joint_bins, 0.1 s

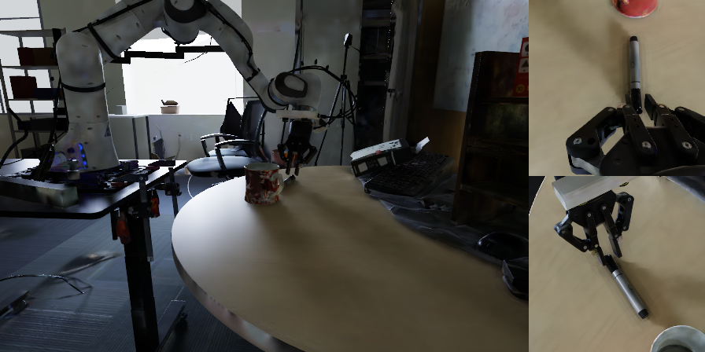R joints 31 54 -20 -86 -9 118 -50, 627 71 33, -17 -48 -86, -94 33 0, 26. Camera 631 -951 269, -9 97 -24, 100 9 0

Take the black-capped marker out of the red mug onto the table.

128 127 128 128 127 127 128 182
